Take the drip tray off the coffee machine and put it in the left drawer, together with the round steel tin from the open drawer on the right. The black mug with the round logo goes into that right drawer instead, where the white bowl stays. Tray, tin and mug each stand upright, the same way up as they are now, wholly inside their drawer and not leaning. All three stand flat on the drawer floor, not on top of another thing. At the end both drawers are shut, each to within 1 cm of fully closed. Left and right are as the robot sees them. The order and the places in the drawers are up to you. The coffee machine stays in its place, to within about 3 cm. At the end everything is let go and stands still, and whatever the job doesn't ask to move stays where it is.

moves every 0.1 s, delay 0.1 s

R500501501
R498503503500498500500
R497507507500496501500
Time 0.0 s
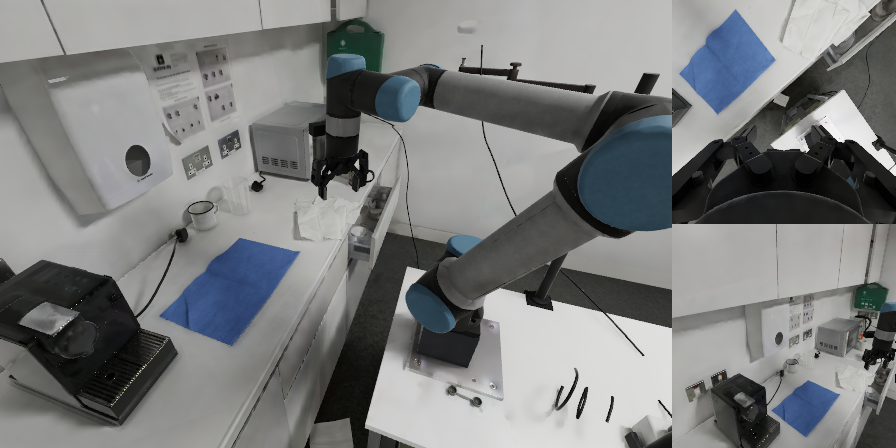C535 R503598422496600501587503549085

R495512512500494501500
R493517518500491502500
R491523524500489502500
R490528529500486502500
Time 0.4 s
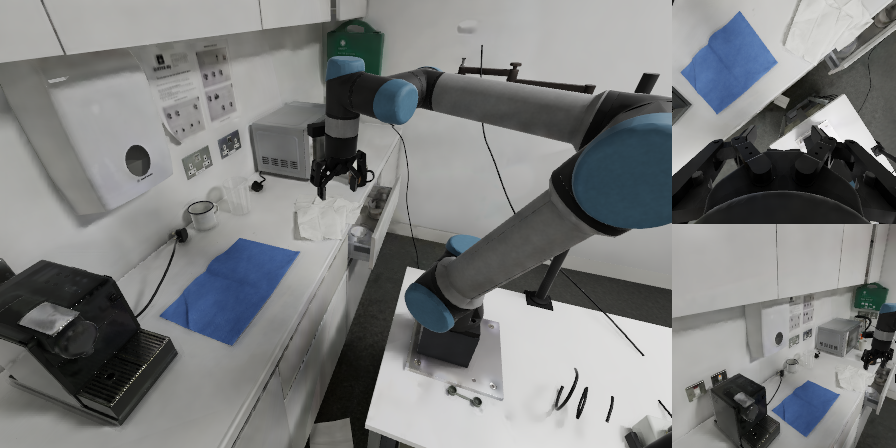C535 R501600425495600501585504553085

R490534534500483503500
R491538538500481503500
R492543542501479504500
R493546545501477504500
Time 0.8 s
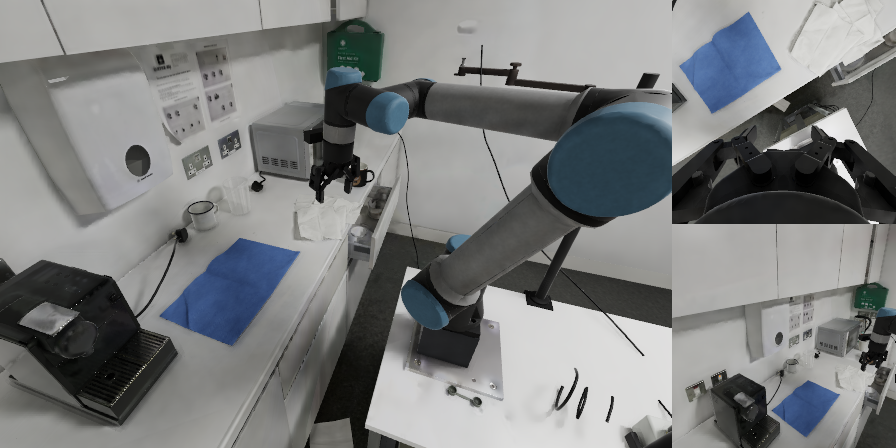C535 R499607433492600501577505564085

R496550547502475505500
R498552549503474505500
R502555550504472505500
R505556551505471505500
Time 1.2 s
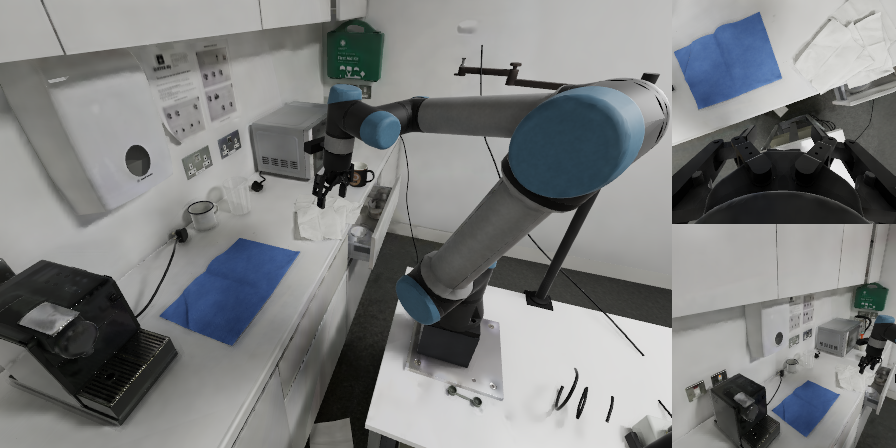C535 R497617444488599501562507578085

R509557550506470505500
R513558549507470505500
R516558547507469505500
R520558545508469505500
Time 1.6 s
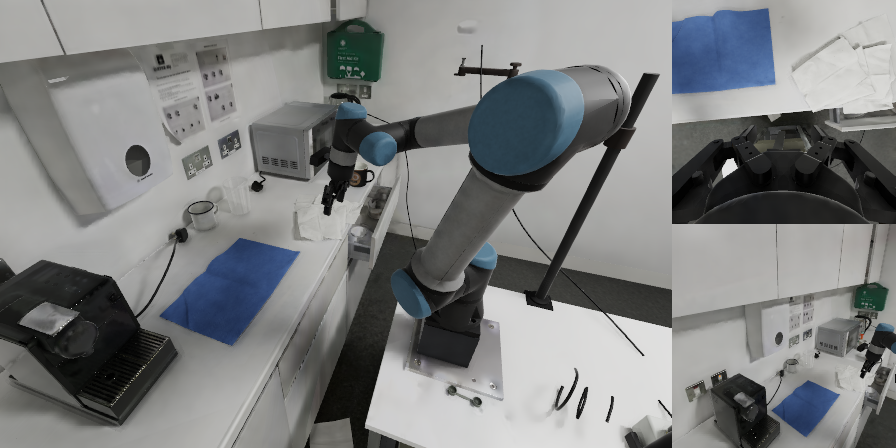C535 R499629455484599503544505590085

R522557542509469505500
R525556538510469505500
R527554535511469504500
R529551531512470504500
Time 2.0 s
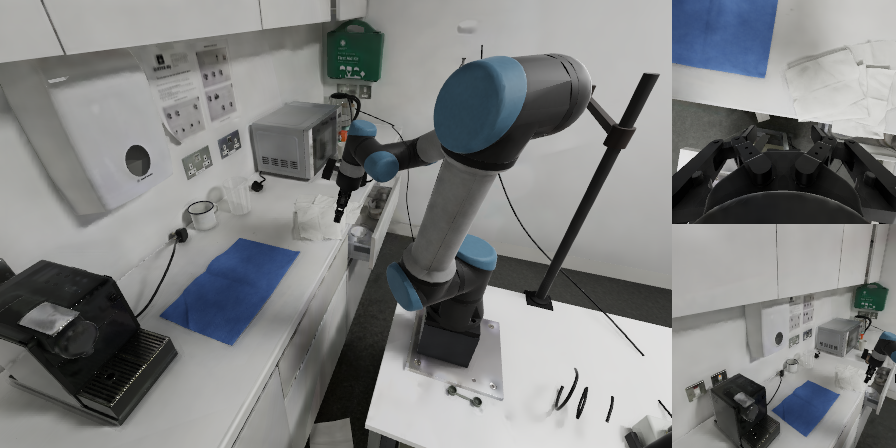C535 R504643467478597506516498599085

R530548527512470503500
R530545523512471503500
R530542520512473502500
R530539516512474501500
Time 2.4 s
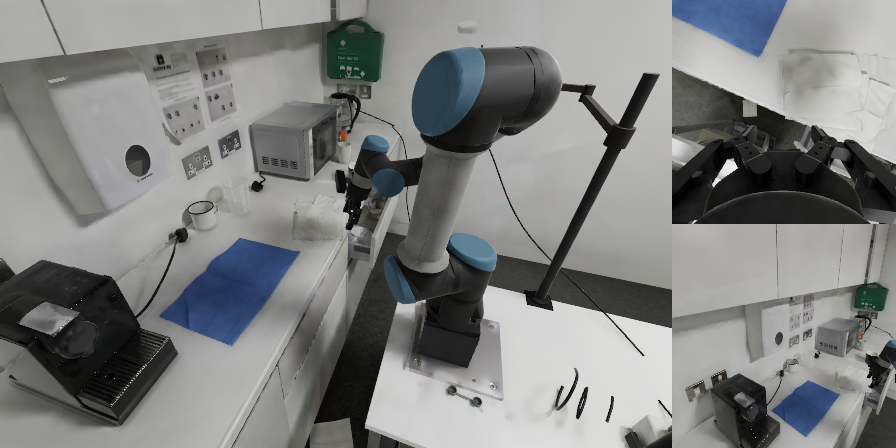C535 R511654475473596510491488599085

R529536513512476501500
R527532510512477500500
R525529508511479500500
R523525506511481500500
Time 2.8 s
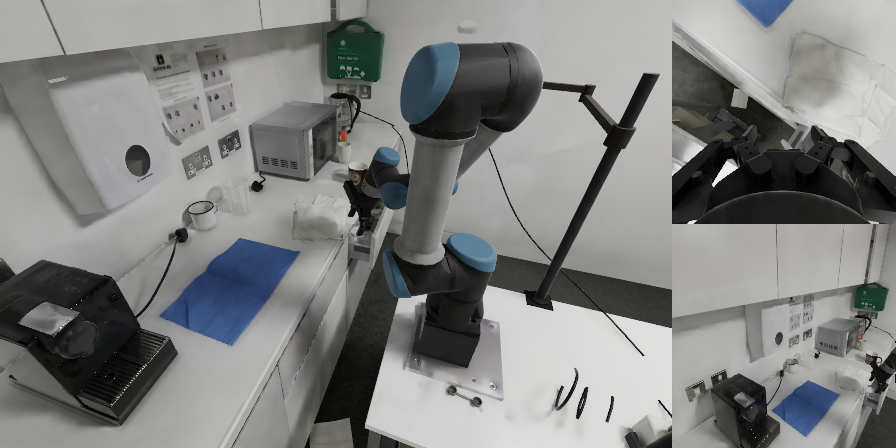C535 R517663479470594514471477593085

R521522504509483500500
R518518502508485500500
R515515501507487499500
R512512499505490499500
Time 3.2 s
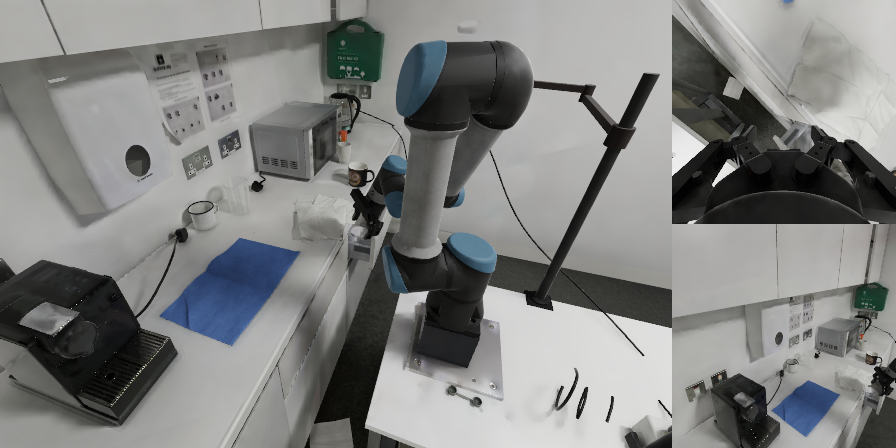C535 R522668481468593517458469585085

R509509499504493499500
R506507498502496500500
R503505498
R502504497
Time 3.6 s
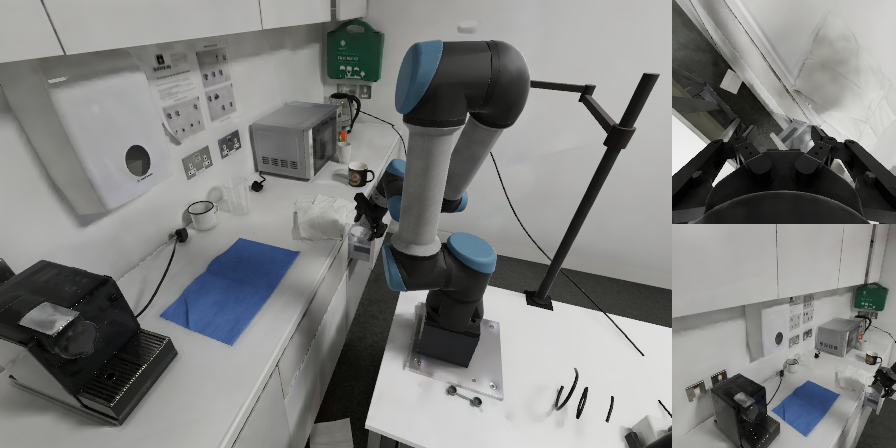C535 R525669481467593519452466581085

R501503497
R501503497
R501502497
R500502498
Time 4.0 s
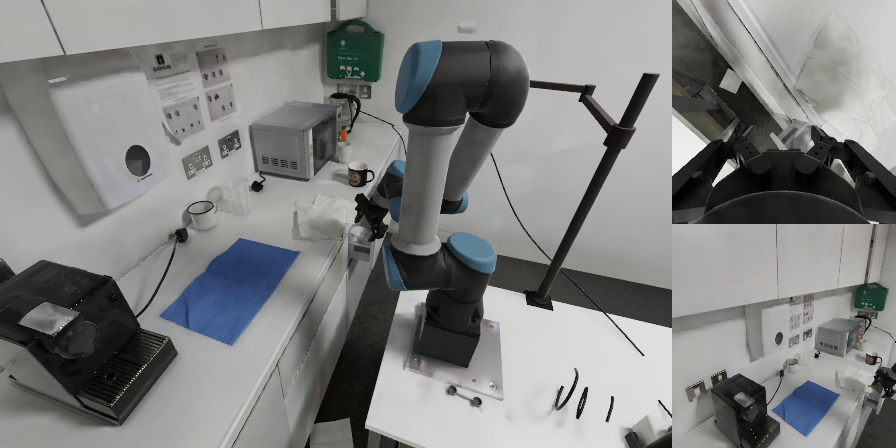C535 R525670481467592519451466580085

hold
hold
hold
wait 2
R498504503505497504460
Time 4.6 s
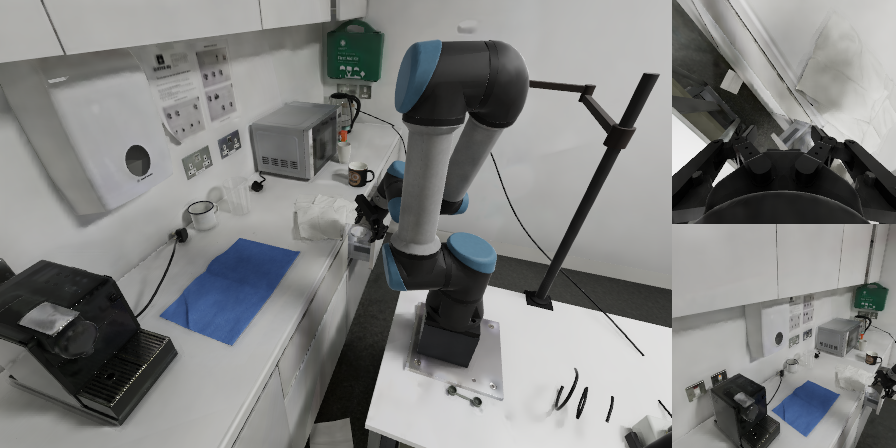C535 R525671480467592519451466581085

R495510504509494508460
R495511505510493509460
R494514506513491512490
R493516506514490513471
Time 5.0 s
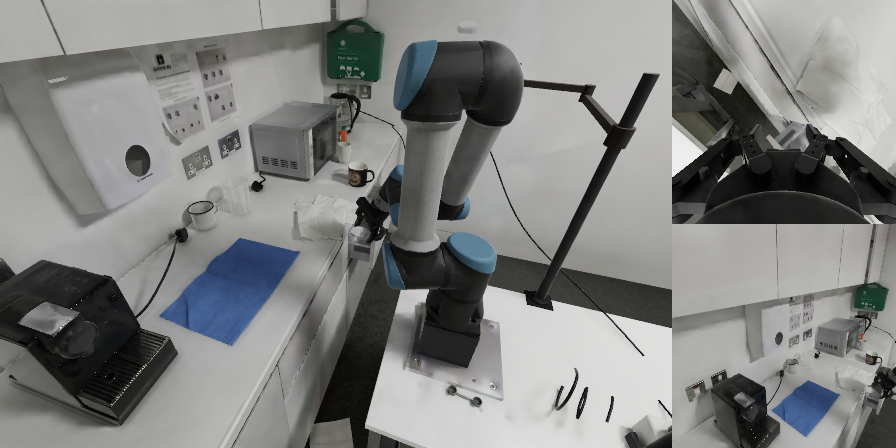C535 R524672481462590522450460577062

R494514505513491512485
R494516506514491513495
R493517506515490514495
R494515505513491513500
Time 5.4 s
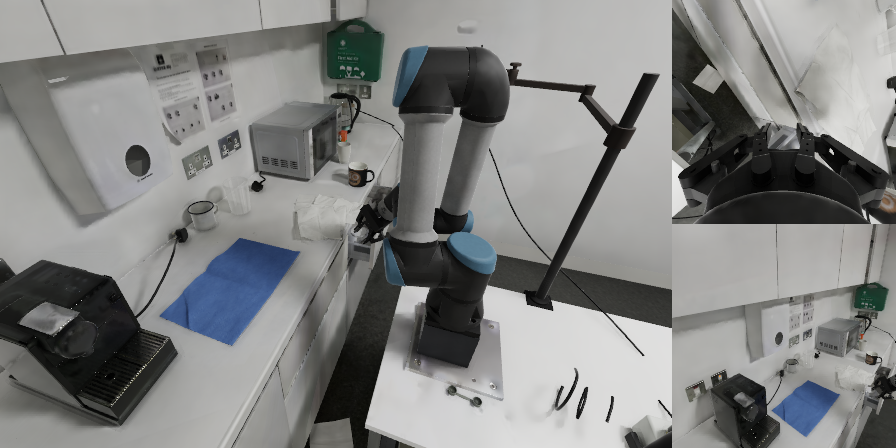C535 R523676482452583528449448569041

R494516506514490514500
R493516506515490515500
R494514505514491513500
R494515505514491513500
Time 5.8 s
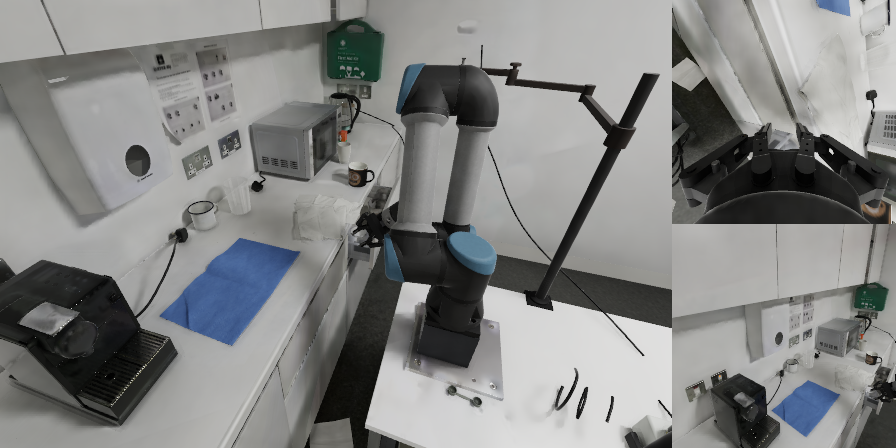C535 R521680484439572533451433556040

R494515505515491513500
R494515505514492513500
R495515506514492512500
R495514506513492512500
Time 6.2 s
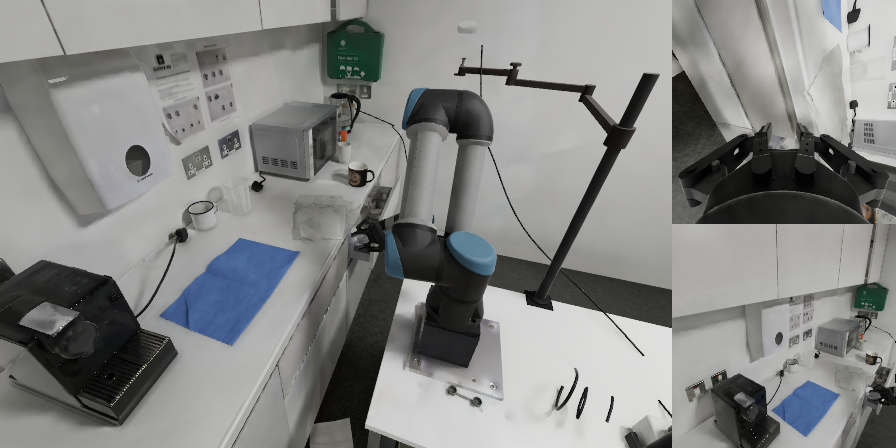C535 R519684485429561536455422544040

R496513505512492511500
R496512505511493510500
R496511505510494509500
R497510505509494509500
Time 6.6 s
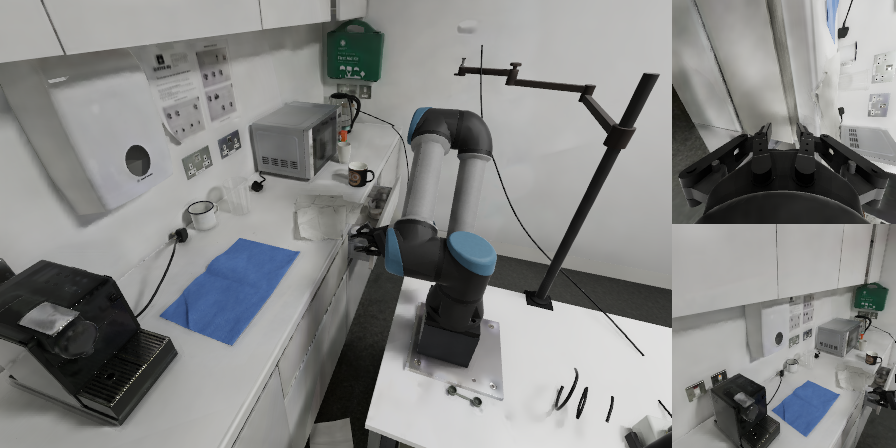C535 R518687486422551537460414534040

R497509504509495508500
R498509504508495507500
R498508504507496507500
R498508504506496506500
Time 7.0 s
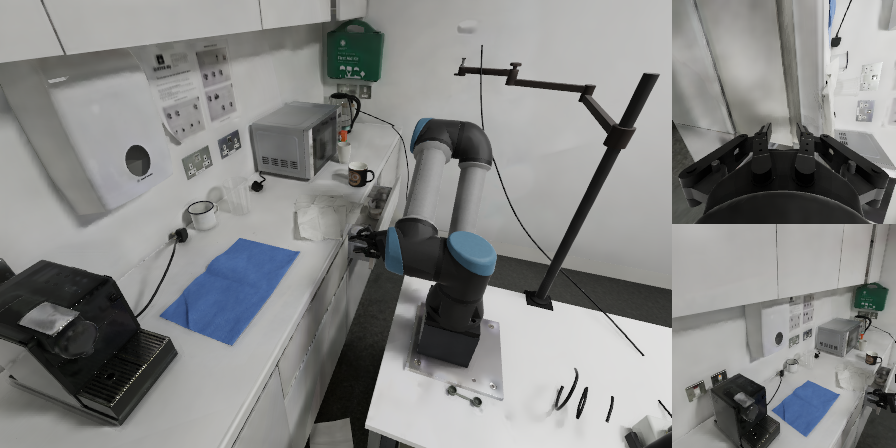C535 R517689487417542536465410525040

R499506503505497505500
R499506503505497504500
R499505503505497504500
R499505503504497504500
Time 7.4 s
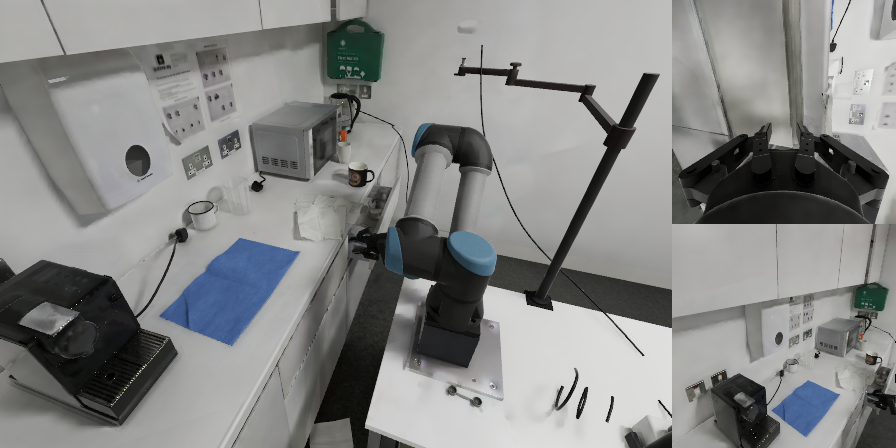C535 R516691487414537536468407520040

R499505502504498504500
R499504502504498503500
R500504502504498503500
R500504502503498503500
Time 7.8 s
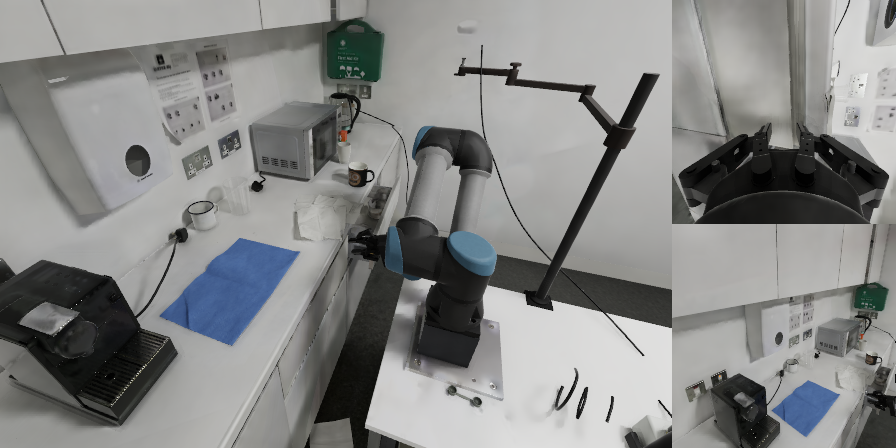C535 R516692488412533535471406516040

R500504502503498503500
R500504503503498503500
R499504503503498503500
R499504503503498503500
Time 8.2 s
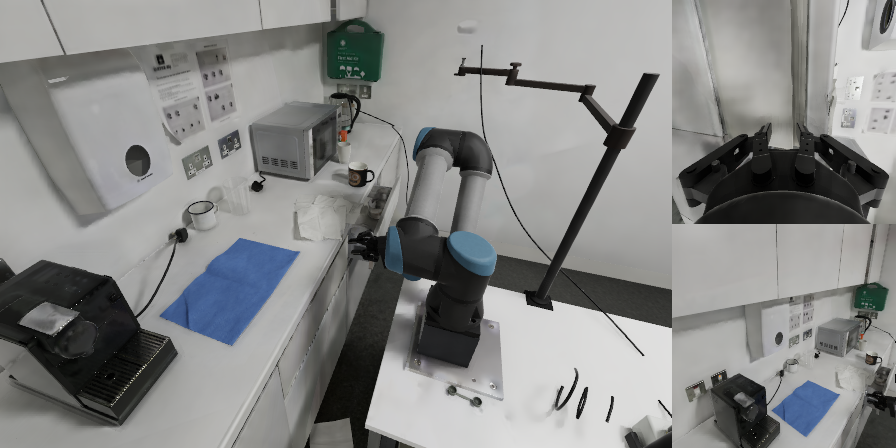C535 R516693488411530534473405513040

R499504502503498503500
R500504502503498503500
R500503502503499502500
R500503502
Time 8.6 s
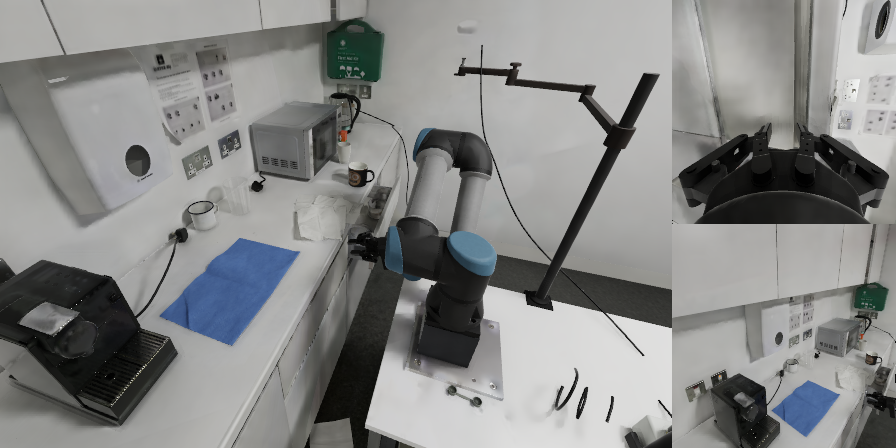C535 R515693488410527533475404511040

R501502502
R501501501
hold
hold
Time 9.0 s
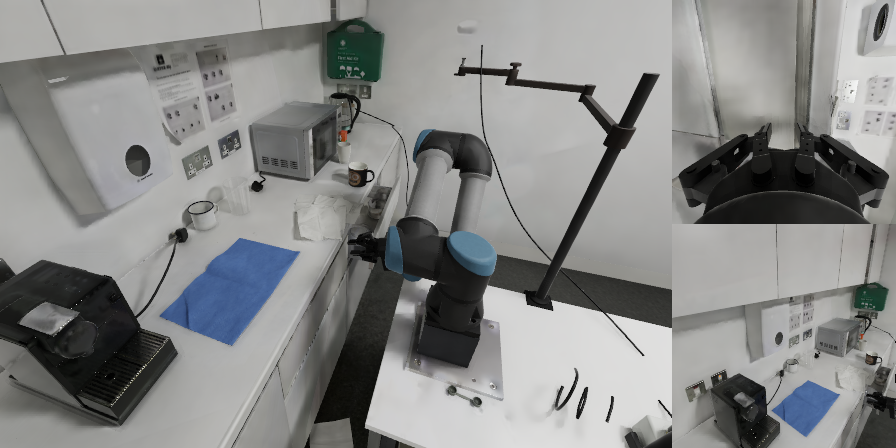C535 R515694488409526533475404509040

hold
R495500504
R490500506
R484500509
